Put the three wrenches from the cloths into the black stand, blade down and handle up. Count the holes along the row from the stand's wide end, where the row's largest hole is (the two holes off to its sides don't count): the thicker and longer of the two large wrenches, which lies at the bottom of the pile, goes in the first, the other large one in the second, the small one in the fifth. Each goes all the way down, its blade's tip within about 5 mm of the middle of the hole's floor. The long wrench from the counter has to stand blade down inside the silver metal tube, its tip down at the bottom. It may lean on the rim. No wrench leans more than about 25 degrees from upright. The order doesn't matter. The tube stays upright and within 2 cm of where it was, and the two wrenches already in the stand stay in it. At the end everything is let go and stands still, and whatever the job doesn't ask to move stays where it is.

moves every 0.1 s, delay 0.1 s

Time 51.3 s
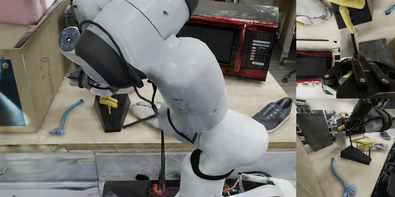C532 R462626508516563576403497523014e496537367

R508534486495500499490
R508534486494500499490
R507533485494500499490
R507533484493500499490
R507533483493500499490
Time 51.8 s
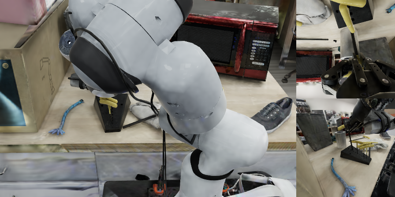C532 R462627509516561577403496523014e494539366

R507533483493500499490
R507533483493500499490
R507533483493500499490
R506533483493500499490
R506533483493500499490
R506533482493499499490
R506533482492499499490
R507533482492499499490
R507533482492500499490
R500500500500500500490
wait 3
R499497500
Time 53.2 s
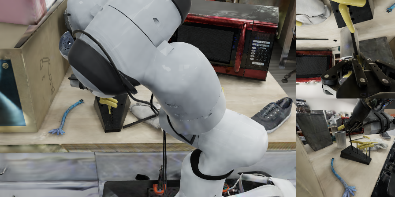C532 R462627509517561578403496524014e494539366

R499494500
R499490500
R499487500
R496484501498500497490
R494483504497500493487
R491481509494500487488
R489481513491500482488
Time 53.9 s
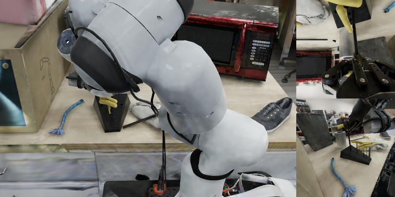C532 R460626509517561577403496524012e495538367

R490483513492500483490
R491485515491500484490
R495486516491500485490
R497486515492500485490
R498485514492500486490
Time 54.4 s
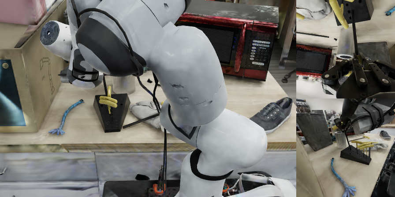C532 R455625511526564572404512524012e496535374

R500485511494500488490
R500485510494500488490
R501485510493500487490
R501485509494500487490
R503484508495500490490
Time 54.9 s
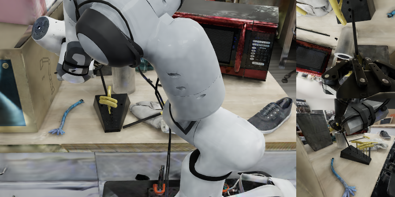C532 R452625514532566568405522523012e494535381

R505484506496500492490
R507485504497500493490
R508485503497500493490
R508486503497500493490
R508485503498500494490
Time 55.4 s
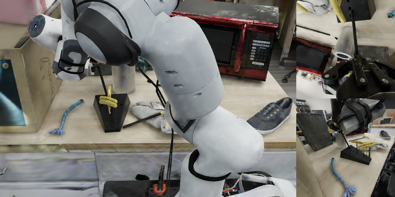C532 R451624515534566567406526522012e493535383

R507487503498500495490
R507491502498501496490
R506495501499501497490
R504498500
R503500500
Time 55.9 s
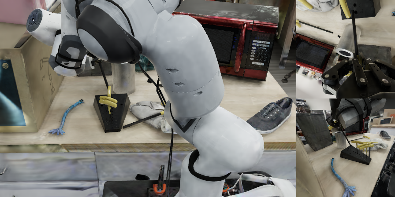C532 R453621516537566566407530522012e494535383

hold
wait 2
R501504492506498500490
R501507487511497500490
R500507486513496500490
R499507487515496500490
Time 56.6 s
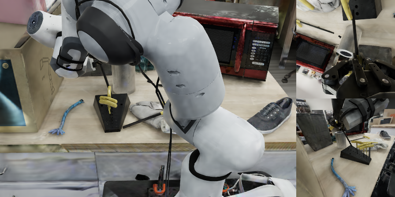C532 R454621514537565566407531522012e495535382

R500506490515496501490
R500504493515497501490
R501503495514497501490
R501502497511497501490
R500503499509497501490
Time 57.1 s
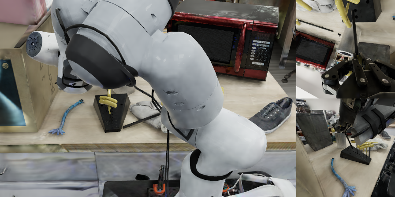C532 R453624509535555575407529523012e490539371

R500504500508497502490
R500505501506498502490
R499505501505498502490
R498504501504498502490
R497504501503498502490
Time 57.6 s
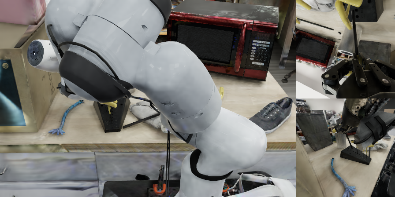C532 R454625508535551578407528524012e488543367

R497504501503498502490
R497504501503498502490
R498503501503498501490
R499502501
hold
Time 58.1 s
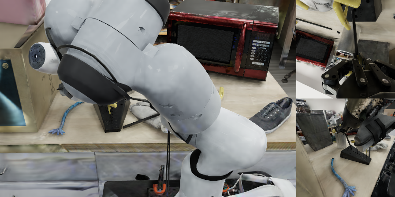C532 R454626508533550580406526523012e487543367

hold
hold
hold
hold
hold
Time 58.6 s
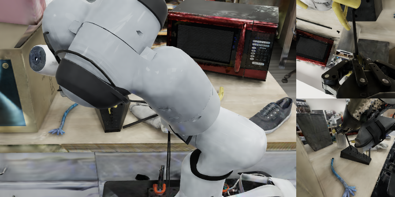C532 R454626509533549581406526523012e486544366

R499502500
R499503500
R499504500
R500504500
R500504501
R500504501
R500504502
R499503502
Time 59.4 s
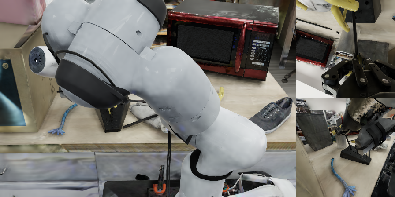C532 R453628508533549581406526522012e486545366

R499503502
R498503502
R497503502
R497504502
R498505502
R498505501
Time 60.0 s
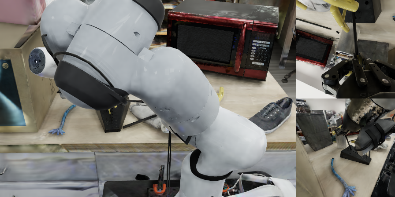C532 R453628508533549581406526522012e485545366

R499505501
R500504501
R500503501
R499502501
R499502501
R499502501
R500502501
R500502501
R499502501
R499502501
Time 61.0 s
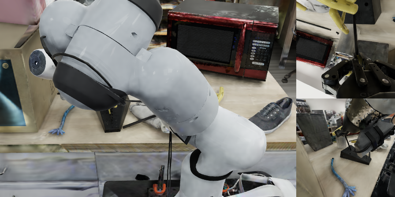C532 R453629509533549581406526522012e485546366

R499502500
R499502499
R499502499
R499502498
R499501498
R507500496501500508490
R514499494502500514490
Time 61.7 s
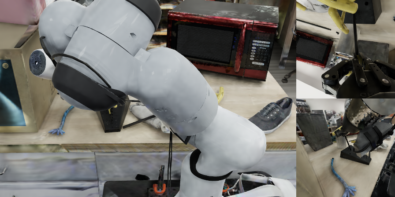C532 R453629509533549581406526523012e484546366

R516499493502500514490
R518500490503500513490
R517500488503500512490
R516500488504500511490
R516499488504500509490
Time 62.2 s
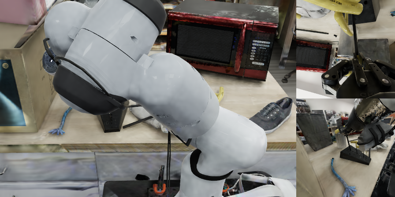C532 R457630509524552582403509523012e486546363

R514497490504500506490
R513494492504500505490
R513493492505500505490
R513492492506500505490
R512492493505500503490
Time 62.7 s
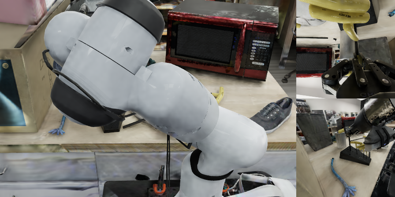C532 R460632506519552583403498524012e485549359

R509490495504500501490
R507489496503500499490
R506489497
R506490498
R506490498
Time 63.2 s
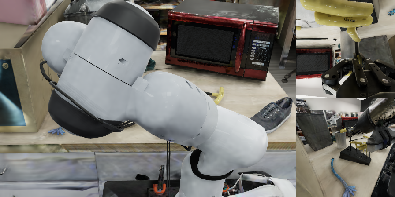C532 R462632505518550585403495524012e484551356

R505492498
R504494498
R503497499
R502499500
hold
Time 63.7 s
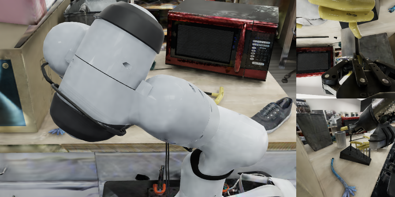C532 R463630505518549585403494524012e485552354

hold
hold
hold
hold
hold
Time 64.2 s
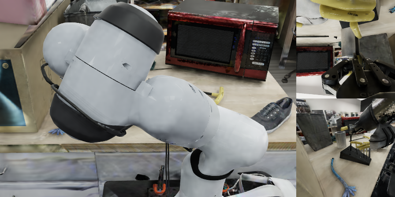C532 R463630505518549585403495523012e485552354

hold
hold
hold
hold
hold
